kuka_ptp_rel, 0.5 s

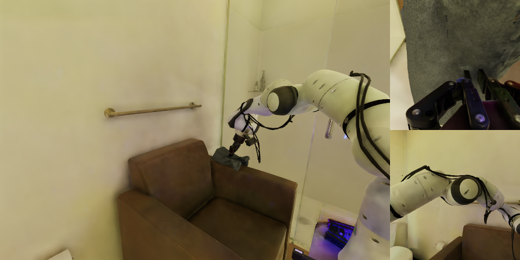R joints -35 62 -5 -66 31 138 -61, 665 -481 26, 35 4 -94, -6 100 2, 17. Camera 125 533 440, 64 -74 -21, -75 -66 3

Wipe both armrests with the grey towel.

PTP_REL {A1 -1.32, A2 9.82, A3 -0.80, A4 14.63, A5 -1.35, A6 -4.70, A7 2.41}
GRIP(0.0)
